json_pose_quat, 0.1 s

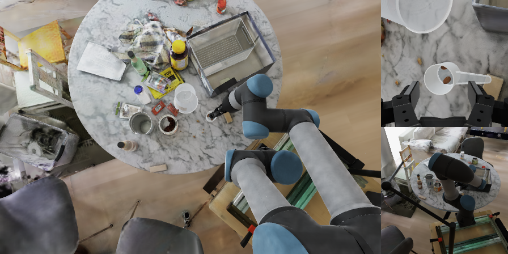R 309 -35 86, 20 30 -93, -23 -91 -35, 57. Camera 283 179 966, 8 -10 -99, -77 -64 0
{"arm": {"position": [0.309, -0.035, 0.086], "rotation": [0.167, -0.974, 0.132, -0.082], "gripper": 0.057}}

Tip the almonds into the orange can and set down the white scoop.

{"arm": {"position": [0.307, -0.034, 0.081], "rotation": [0.196, -0.972, 0.049, -0.119]}}
